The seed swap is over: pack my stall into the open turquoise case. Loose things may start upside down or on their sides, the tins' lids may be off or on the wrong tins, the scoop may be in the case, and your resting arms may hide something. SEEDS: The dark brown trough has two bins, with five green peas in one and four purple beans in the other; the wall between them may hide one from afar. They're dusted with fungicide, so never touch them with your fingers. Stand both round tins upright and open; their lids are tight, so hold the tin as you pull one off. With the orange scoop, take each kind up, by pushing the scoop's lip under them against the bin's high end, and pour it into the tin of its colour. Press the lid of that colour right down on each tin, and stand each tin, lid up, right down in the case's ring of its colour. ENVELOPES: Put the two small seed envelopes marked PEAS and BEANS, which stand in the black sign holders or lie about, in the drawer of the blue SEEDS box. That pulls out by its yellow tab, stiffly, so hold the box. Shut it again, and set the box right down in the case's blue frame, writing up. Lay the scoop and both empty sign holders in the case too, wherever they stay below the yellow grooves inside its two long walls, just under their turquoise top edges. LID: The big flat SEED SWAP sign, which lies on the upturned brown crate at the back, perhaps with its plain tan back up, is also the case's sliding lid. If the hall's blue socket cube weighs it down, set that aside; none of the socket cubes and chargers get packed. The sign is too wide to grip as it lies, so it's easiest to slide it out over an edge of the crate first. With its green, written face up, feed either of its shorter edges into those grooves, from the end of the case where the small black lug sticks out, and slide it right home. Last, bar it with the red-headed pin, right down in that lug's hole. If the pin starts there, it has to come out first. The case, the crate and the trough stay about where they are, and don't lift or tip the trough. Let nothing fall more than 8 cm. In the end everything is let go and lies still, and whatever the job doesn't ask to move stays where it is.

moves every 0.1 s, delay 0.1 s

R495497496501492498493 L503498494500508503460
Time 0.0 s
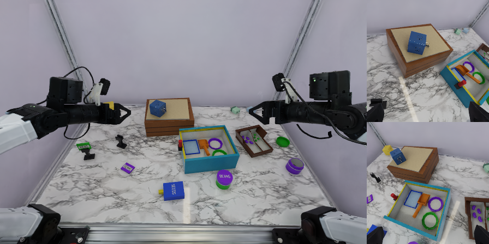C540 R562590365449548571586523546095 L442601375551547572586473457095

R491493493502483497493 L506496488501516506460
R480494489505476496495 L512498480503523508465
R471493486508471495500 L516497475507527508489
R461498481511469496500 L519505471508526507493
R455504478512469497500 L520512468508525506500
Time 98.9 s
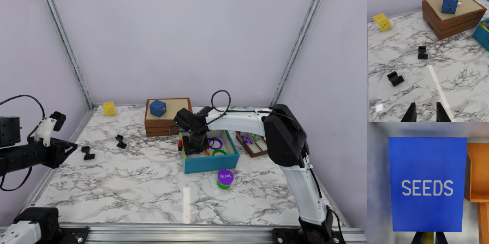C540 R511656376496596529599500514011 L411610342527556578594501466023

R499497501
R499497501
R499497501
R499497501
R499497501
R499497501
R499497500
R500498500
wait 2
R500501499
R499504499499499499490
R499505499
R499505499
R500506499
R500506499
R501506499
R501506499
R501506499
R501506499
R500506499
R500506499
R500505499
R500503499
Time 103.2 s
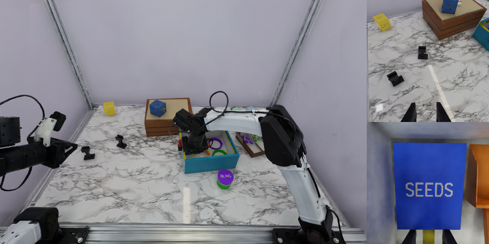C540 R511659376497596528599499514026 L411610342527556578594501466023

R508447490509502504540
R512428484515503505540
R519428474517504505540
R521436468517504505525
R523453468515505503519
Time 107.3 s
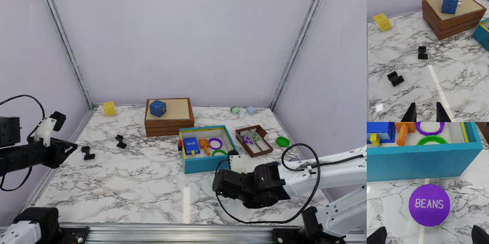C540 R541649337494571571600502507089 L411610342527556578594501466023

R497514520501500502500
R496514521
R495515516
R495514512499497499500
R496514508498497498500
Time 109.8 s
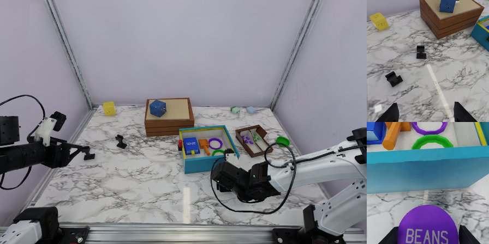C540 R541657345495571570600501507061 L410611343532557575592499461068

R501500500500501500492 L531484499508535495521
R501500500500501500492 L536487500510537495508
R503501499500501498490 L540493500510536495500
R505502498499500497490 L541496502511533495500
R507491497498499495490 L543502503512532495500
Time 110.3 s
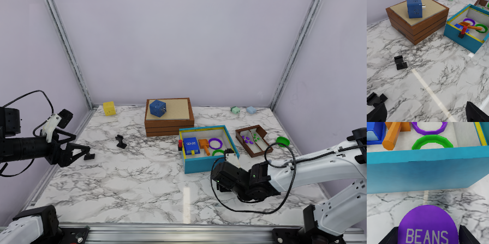C540 R541657345495571570600501507061 L419610345559552562573497432088

R509480496498499494490 L545510504511532494500
R510466492499492495490 L541513504510528494500
R509452490501486499490 L539512505510526494500
R504448491503483502490 L534507503510522494500
R498449490504480504490 L535508502510523494500
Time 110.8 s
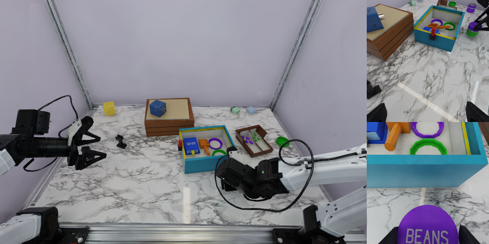C540 R544646343489571570599501515061 L433618347579546541547497412088

R495457488504477502490 L538511501510524493500
R494469489503480500490 L532509499508520494500
R484467490504479502490 L533512497507521494500
R476466490505477503490 L533512496506522493500
R475470492504480504490 L530508495507520493500
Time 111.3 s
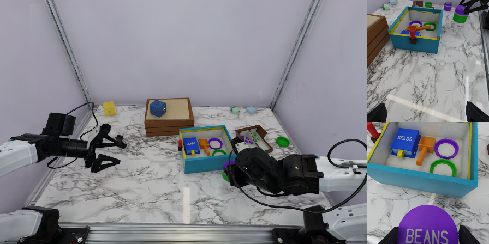C540 R542636340472568568593501537061 L445626349588543523526498404088

R466463493506479507490 L530512492504521494500
R456458495507478510490 L529512490504521494500
R455458496507480511490 L527507490505520493500
R447460496507478512490 L528506491504521493500
R443465496507477511490 L526500493505521492500
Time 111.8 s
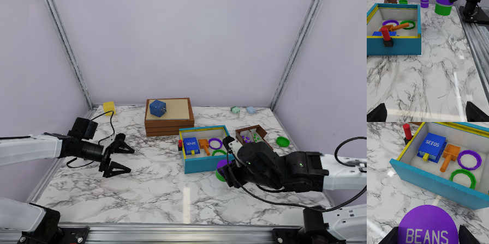C540 R532631338456566561582502557061 L455638346591541500503494400088

R443468496507478510490 L526497494505520492500
R439468497508478512490 L525495494505520491500
R437466498508478513490 L522494493505519491500
R433465499508477514490 L522493493504520491500
R431467499508476514490 L516492492502515493500
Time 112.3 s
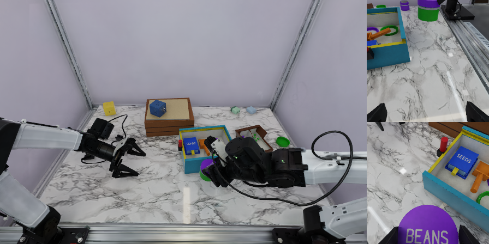C540 R516631338442564551567502574061 L463641347591538483482500402089

R431469500509477515490 L510490490500511494500
R432471501509477515490 L504488489499506495500
R446469501508482514490 L503487490498505495500
R447471503507482514490 L503487492498504495500
R446473504507482514490 L503487492498504495500
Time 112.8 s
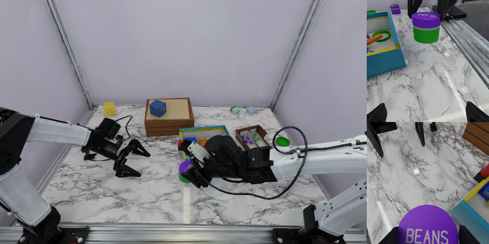C540 R499634338431561539550502586061 L464641345591536479477501403089

R443477507507482513490 L503489494498503496500
R451478504507485512490 L502491496499502497500
R457477503506486512490 L501494498
R461474503506487513490 L500497499
R461474505506488513490 L500498500
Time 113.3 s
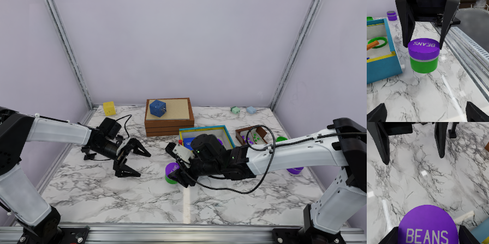C540 R488638339426560530539502592061 L465639344591533476474500403089

R465476505506489512490
R469475503505490511490
R472473502505491511490
R473471503505492511490
R474472503505493511490
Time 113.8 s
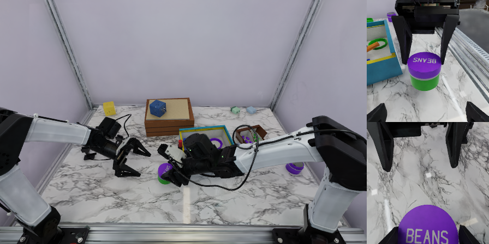C540 R482641340423559525532501595061 L465638344592532476474501403089

R475474503505493510490
R476474503504493510490
R478473502504494510490
R480471502504495511490
R482470501504495511490
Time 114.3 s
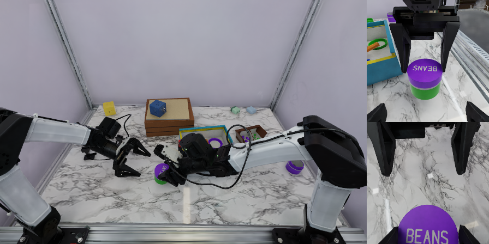C540 R480642341422558523529501596061 L465638344592532476474501403089

R483469501504496511490
R484470501504496510490
R484471502504496510490
R486473502504497509490
R490481501503498507490
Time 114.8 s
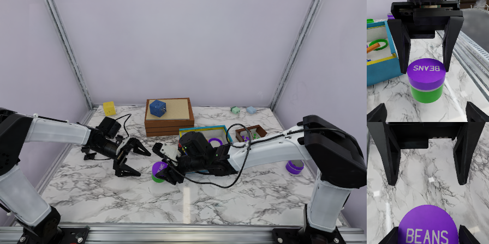C540 R476637341418553522526501596061 L465638344592532476474502403089

R496490500501499503490
R499497499
hold
hold
R502501500
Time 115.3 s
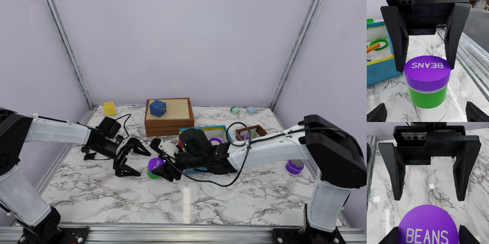C540 R475635341416550522525500597061 L465638344592532476475501403089

R502502500
R502502500
R502501500
R502501500
R502501500
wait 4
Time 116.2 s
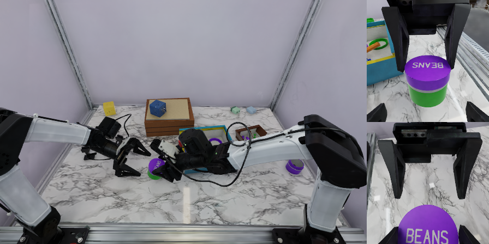C540 R475635341417551521525500597061 L465638344591533476475501403089

hold
hold
L510503499501500499500
L518506499
L523507499503499498500
L521504504504498497500
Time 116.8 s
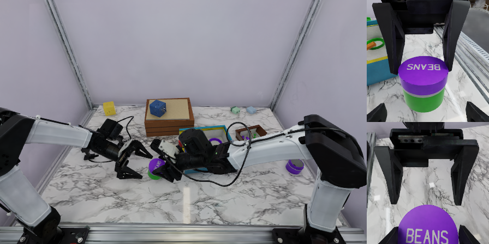C540 R475636341417551521525501597061 L469640342591533475473501404089

L517503507503498498500
L514502507502498499500
L512504504
L510507502499499500500
L508510500
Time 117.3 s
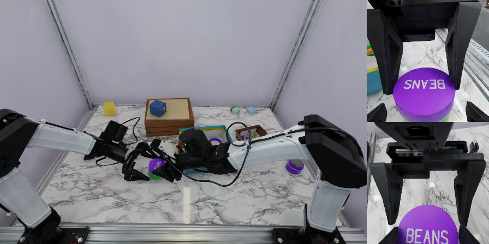C540 R475636341417551521525501597061 L474640341592532476474504404089

L508510500497499501500
L508509500
L506507502
L504506503
L502506504
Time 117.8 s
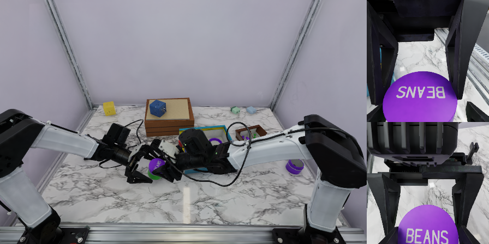C540 R475635341417551521525500597061 L476642340592531476474501403089

L501506503
L501506502
L501506502
L501505502
L500503502
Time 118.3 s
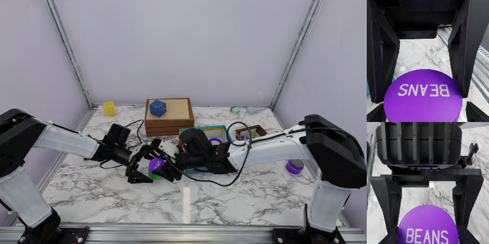C540 R475635341416550522525500597061 L476643341592532476474501403089

hold
hold
hold
L500499500501500500461
L500499501501500500461
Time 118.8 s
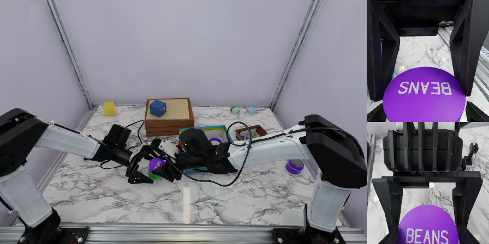C540 R475635341416550522525500597061 L476643341592532476474500403075

L500499500500500500474
L500499500500500500491
L500499500500500500491
L500499500500500500491
R500499500 L500501501
R501498499 L499503503501500500490
R501495499 L498505503
R501492499 L498507502
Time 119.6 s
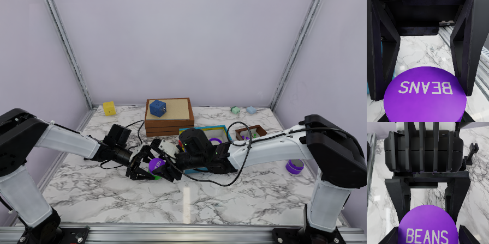C540 R475635341417551521525501597061 L476644341592532476475501403059

R501492500 L499507500
R501491500 L499505500
R500492500 L498504500
R500498499 L498502500
R501504499 L499502500
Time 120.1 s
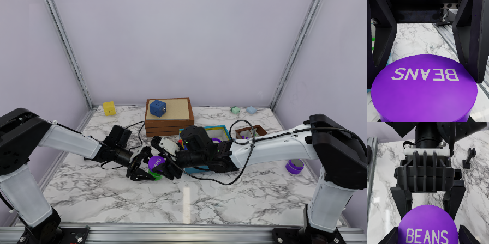C540 R475631341415549522525500597061 L476645341591532476474501403059

R502507499 L499502500
R502506500 L499502500
R502506499
R501506499
R501505499
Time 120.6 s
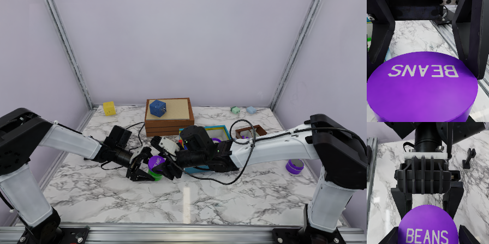C540 R475632341416549522525500597061 L476646341591533476474501403059

R501504500
R500504500
R500503500
R500503500
R502499500499500497490
R505495500498500495490
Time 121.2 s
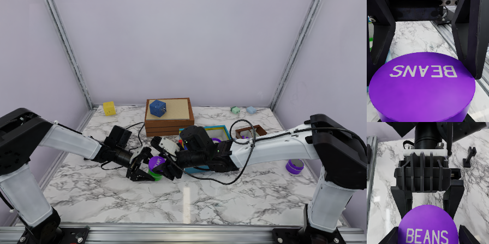C540 R476632341416550522525500597061 L476646341591533476474501403059

R505486500498500495490
R504477502499500496490
R507471502500499497490
R509469501500499497490
R515467500500498496490
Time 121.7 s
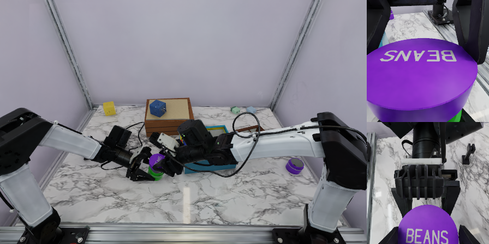C540 R477626342420556521527501596061 L476646341591533476474501403059

R519466499500498495490
R530469499500497495490 L501497503501500499490
R539474498501497496490 L503494506503499497490
R539483497501496496490 L504493507504499497490
R539501495501496497490 L514496503504499495490
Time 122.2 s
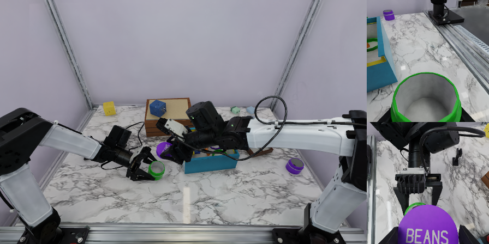C540 R487612345421556524528498596061 L476645342592531477475505403059

R539525491500496495490 L523502499503499494490
R535539490499496494490 L526504496502499494490
R530541491499496495490 L531508492501499496490
R525534492500496498490 L534506493501498497490
R525534492501497500490 L536508493501498498490
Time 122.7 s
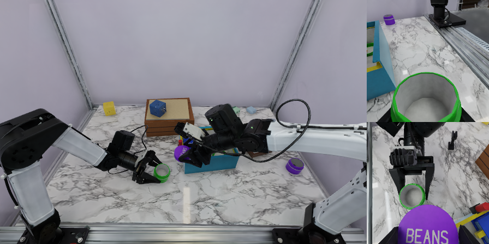C540 R500623344426563522528499596061 L483649340593528476474506404059

R516523493502497501490 L528506496500497499490
R513524494502496502490 L525510497500497499490
R512526495503496503490 L525514499500496499490
R517534493502496502490 L528521497500497499490
R518540492502497501490 L523514498
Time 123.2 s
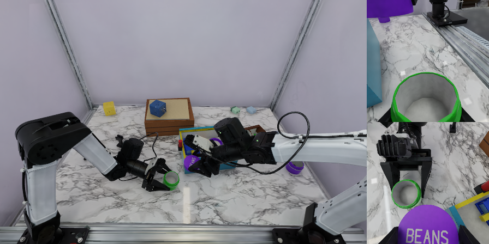C540 R509636342427565522528498596061 L490658335593529475474501404059

R515538492502497502490 L518500502503498497490
R512535493503496503490 L515486509505497495490
R507524495503496503490 L513485510505497495490
R505522495502496502490 L512487509504497497490
R503523494501496501490 L511489508503498497490
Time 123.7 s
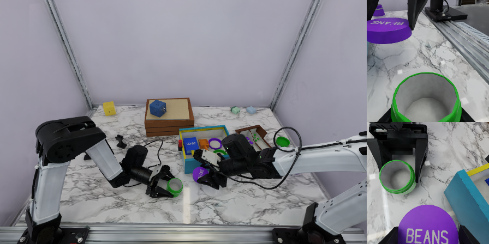C540 R515647341428565523528497596061 L493661334593528475474501404059

R506529492499497500490 L509490507503498498490
R508531491498497498490 L506492504
R507526492499497499490 L503496501
R505520493499497499490 L502496499
R504519493499497500490 L501496499
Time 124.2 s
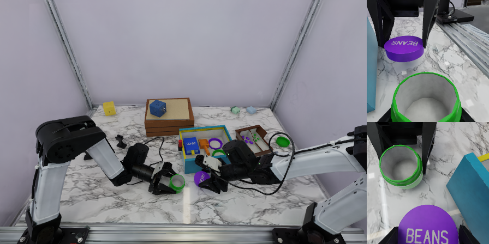C540 R517654340428566523528497596061 L495659336594528478476503403059

R505519493499497499490 L500496500
R506520492498497499490 L500496500
R506520491498497498490 L500497499
R505518492498497499490
R505516492498497499490
